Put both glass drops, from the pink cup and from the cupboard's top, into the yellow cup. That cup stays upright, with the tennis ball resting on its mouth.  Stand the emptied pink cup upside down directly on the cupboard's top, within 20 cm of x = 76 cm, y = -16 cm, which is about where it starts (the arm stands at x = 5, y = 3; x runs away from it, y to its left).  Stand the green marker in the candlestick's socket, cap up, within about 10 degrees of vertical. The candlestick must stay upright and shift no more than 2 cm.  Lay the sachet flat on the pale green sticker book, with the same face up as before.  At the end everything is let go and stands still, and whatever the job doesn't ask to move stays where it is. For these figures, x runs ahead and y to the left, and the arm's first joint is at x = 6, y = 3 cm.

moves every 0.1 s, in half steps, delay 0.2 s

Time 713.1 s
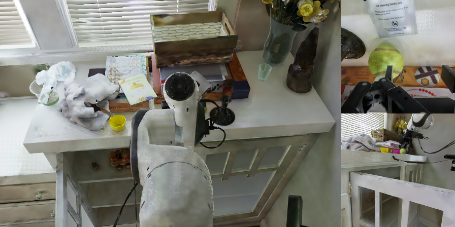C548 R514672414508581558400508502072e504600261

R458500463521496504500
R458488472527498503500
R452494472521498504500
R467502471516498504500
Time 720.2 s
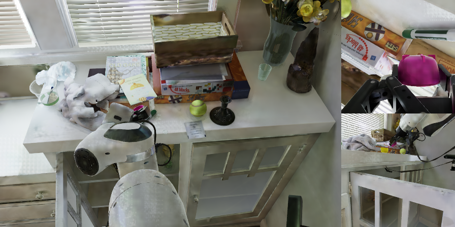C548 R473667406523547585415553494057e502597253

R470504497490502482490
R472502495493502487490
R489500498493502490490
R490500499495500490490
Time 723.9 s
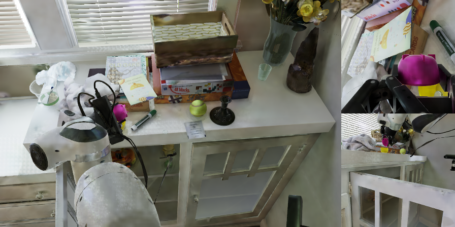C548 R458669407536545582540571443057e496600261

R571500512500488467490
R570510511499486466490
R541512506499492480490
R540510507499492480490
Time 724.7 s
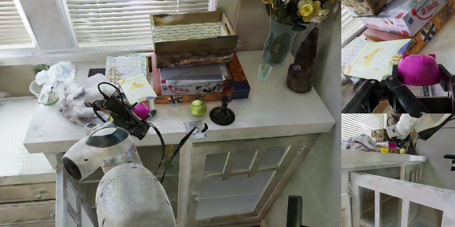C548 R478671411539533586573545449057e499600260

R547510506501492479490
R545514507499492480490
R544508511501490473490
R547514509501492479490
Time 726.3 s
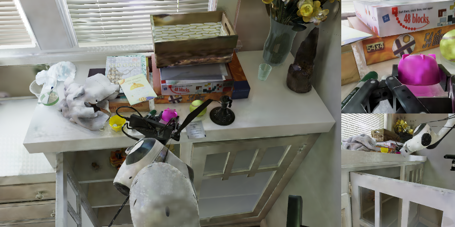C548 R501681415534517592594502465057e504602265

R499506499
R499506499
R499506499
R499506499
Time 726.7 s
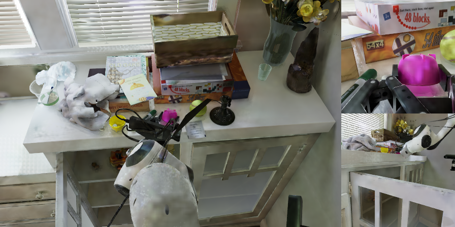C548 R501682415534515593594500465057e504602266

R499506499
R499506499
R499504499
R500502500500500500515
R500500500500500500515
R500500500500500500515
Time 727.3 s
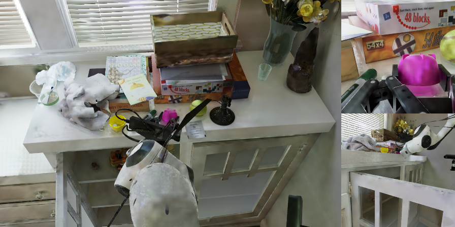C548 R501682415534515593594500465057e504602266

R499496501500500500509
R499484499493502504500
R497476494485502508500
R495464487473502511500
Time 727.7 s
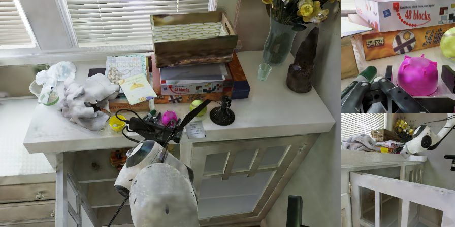C548 R501683415534517592594500465072e504602265

R497464483468502514500
R497472483464502515500
R497476486465504514500
R497488486465504514500
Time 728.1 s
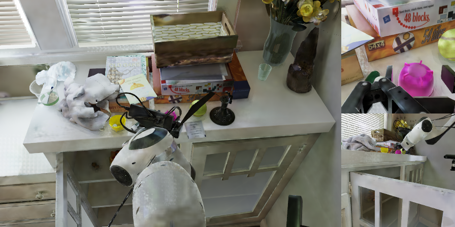C548 R500677412533537587593501464072e505600260

R494494486464502515500
R495498485464502515500
R500498483464502515500
R492498482462502514500
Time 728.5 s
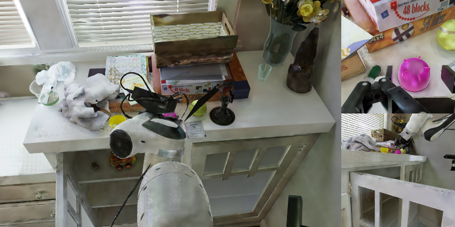C548 R499675410529560574592502462072e505599258

R492496485464502515500
R494496486464502515500
R495498487465502517500
R495498490465502517500
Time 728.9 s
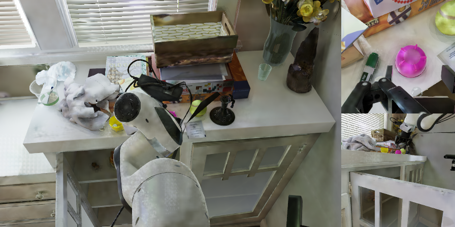C548 R499676406523580556591502459072e505599257

R494496489465500517500
R494496489464500515500
R494496489465502517500
R493496490465502517500
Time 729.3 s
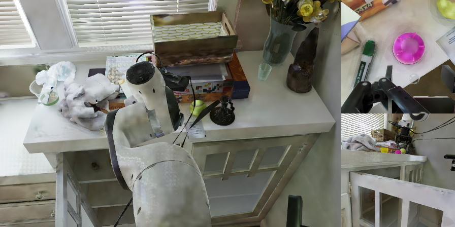C548 R498676403514593533590501457072e505601263

R491496489465500517500
R493494490468500514500
R494492492474502514500
R497494497486500509500
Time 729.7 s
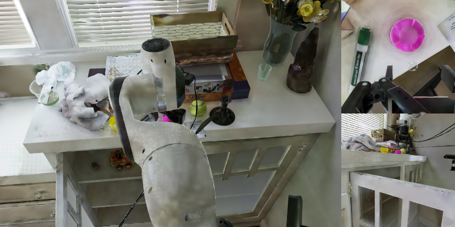C548 R497677400504600509589500455072e507607273

R497494500
R496494499
R497496497
hold
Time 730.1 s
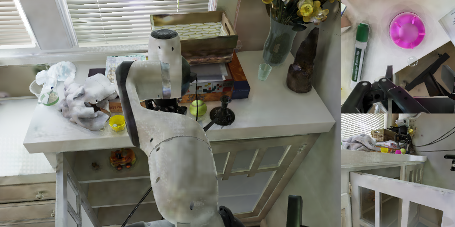C548 R497676399500600500589500455072e508611280

hold
hold
hold
hold
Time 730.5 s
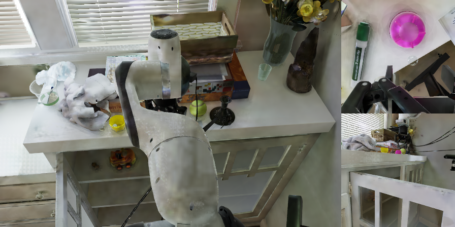C548 R497676399500600500589500455072e508611279

hold
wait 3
R499512499500500500460
R499526499500500500460
R499536499500500500460
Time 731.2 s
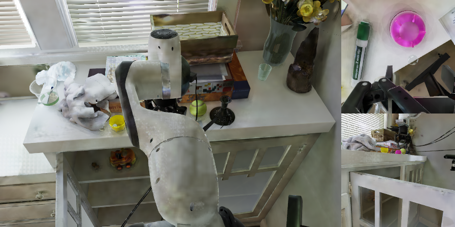C548 R497676399499600500589500455071e508611279

R500532500500502500469
R500524500501502499479
R500518500501500499488
R500512500
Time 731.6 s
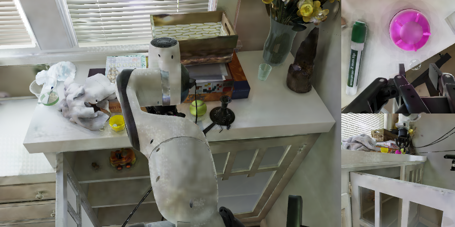C548 R496682399499600500589501455035e508611279

R503510500
R503512500
R503516500
R501516501
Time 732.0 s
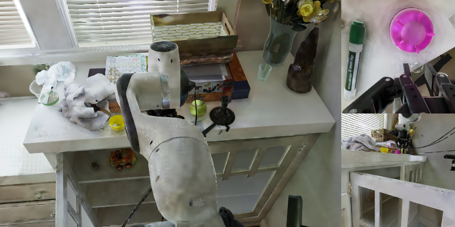C548 R496685398499600500589501455028e508611279

R501510501
R501508501
R501508501
R501508501
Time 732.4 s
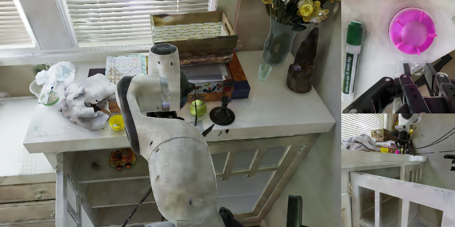C548 R496686398499600500589501455028e508610279

R501508501
R501508501
R501508501
R501508501
R501508501
R500506500500500500472
R500502500500500500472
R500502500500500500474
R497502500500500500482
R497502500500500500482
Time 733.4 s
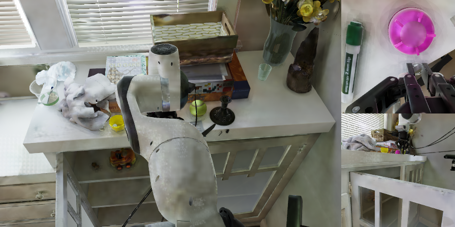C548 R496686398499600500589501455018e508610278

R497502500500500500482
R483482489501508501490
R467460480503518503490
R447448483506522503490
R439454492506524503490
R438472502503524503490
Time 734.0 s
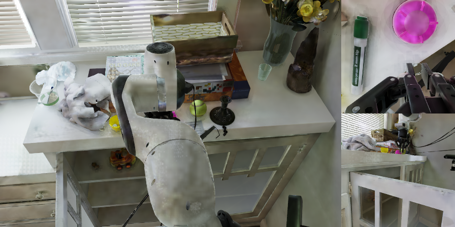C548 R491682397498600502585503447018e507609276

R440480512503522503490
R437480520503522503490
R433484522504522501490
R458490515503512500490
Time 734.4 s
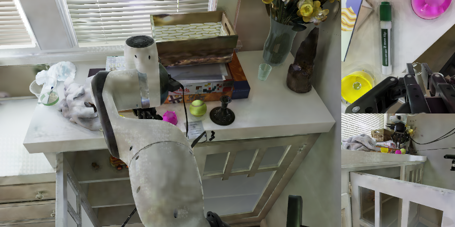C548 R478676397496600506575507434018e503608275

R461488512503512500490
R459486517503518503490
R445486517503516503490
R457490514503512500490
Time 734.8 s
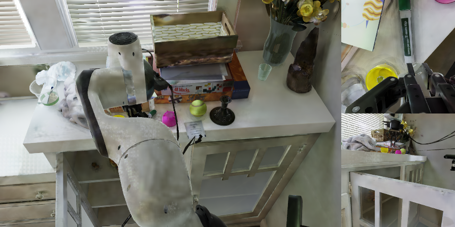C548 R468674400496600509566509426018e500610277

R479492511501510499490
R483496509503510500490
R482500508501508501490
R485500508503508500490
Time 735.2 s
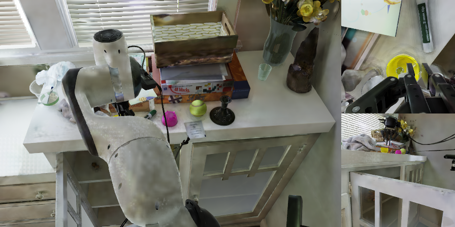C548 R460673402496599511559511420018e497612280

R486500506501508499490
R487498507501506499490
R487498507500506500490
R490500507500506500490
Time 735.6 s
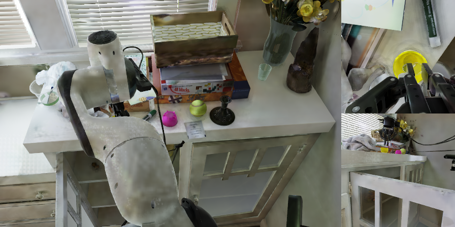C548 R456674403496599512555513417018e496613281

R493500504501504499490
R496498502
R500496500
R503496500
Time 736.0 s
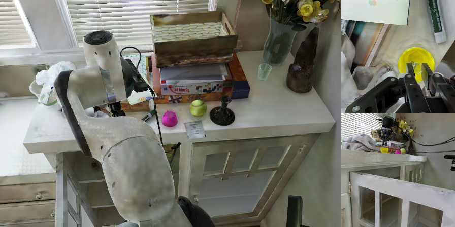C548 R454674404496599513552513416018e495614282

R503496500
R501496501
R501496501
hold
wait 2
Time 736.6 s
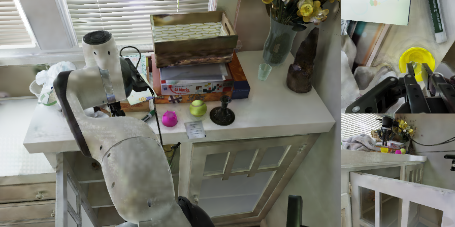C548 R454674404496599513552513416018e495614282

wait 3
R500510500
R500518500
R500520503
R500516503
R501514501
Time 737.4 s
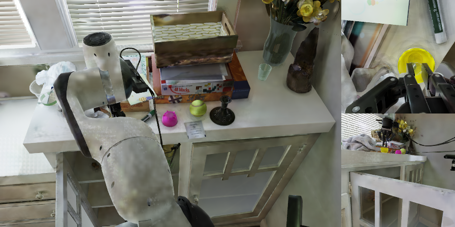C548 R454676404497599513552513416018e495614282

R500516500
R500516500
R500510500
hold
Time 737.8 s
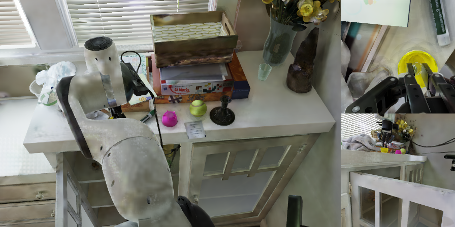C548 R454679405497599513552513416018e495614282

hold
hold
hold
R500498500500500500514
R500498500500500500506
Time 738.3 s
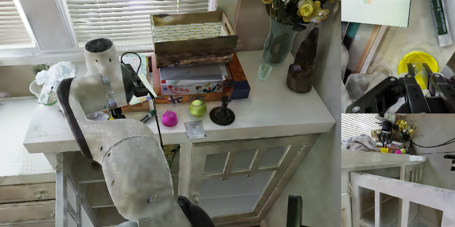C548 R454680405497599513552513416018e495614282

R500498500500500500506
hold
hold
hold
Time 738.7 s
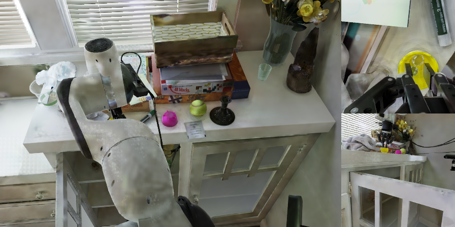C548 R454680405497599513552513416023e495614282

R500480500
R501462499500502503500
R508446500
R514446502
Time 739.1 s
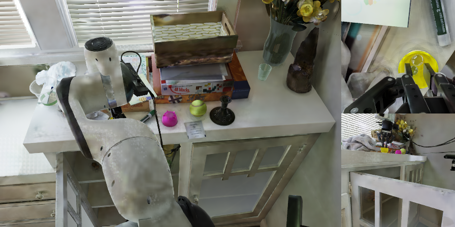C548 R454677405496599513552513416023e495614282

R510470504
R500494503
R496510502
R496504502
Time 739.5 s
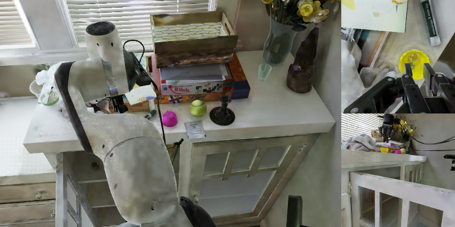C548 R457668405496599513551514415023e495614282

hold
hold
hold
hold
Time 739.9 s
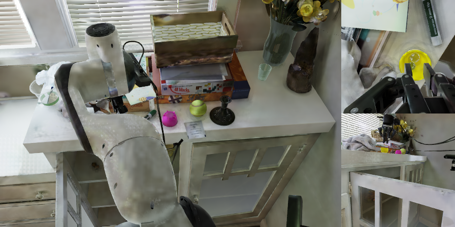C548 R456669405496599513551514415023e495614282

hold
R519500504500508503540
R537498507500518506540
R560498510502528507540
R565500509503532508540
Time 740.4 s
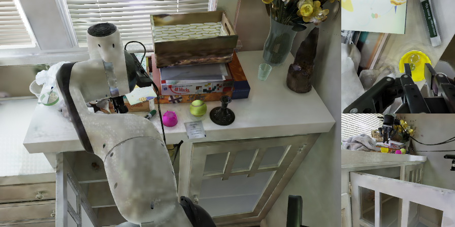C548 R458669406495599513547514413030e496614282

R540502504502520504534
R541502506500520506525
R551500510500528508516
R548500510502520507506
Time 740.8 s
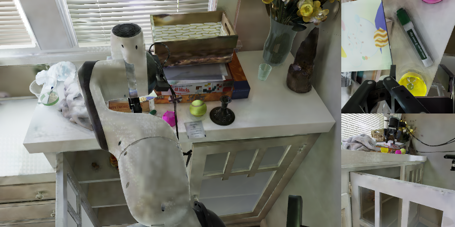C548 R470669408493599515530517406067e500612280

R547500506502520507500
R545500507502528507500
R545500507502520504500
R548502507500520506500
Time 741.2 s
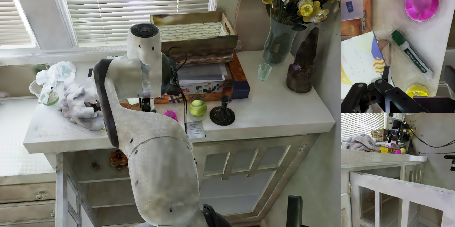C548 R479669410491598518511518402079e502611279

R547500509502530507500
R544500509503522506500
R548500507502520507500
R548500510500528508500
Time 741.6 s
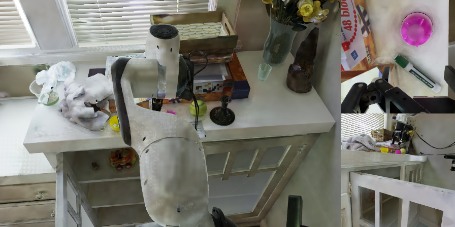C548 R491669412490597520492519402079e505610279

R547500509500520506500
R547500509500520506500
R547500511502528507500
R546500510502520504500
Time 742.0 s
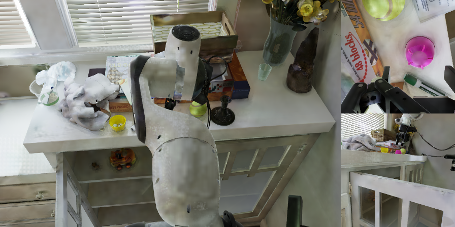C548 R501669413489597522476519405079e508610278

R548502510502520507500
R547502511502528507500
R547500511502522504500
R538500509500518506500
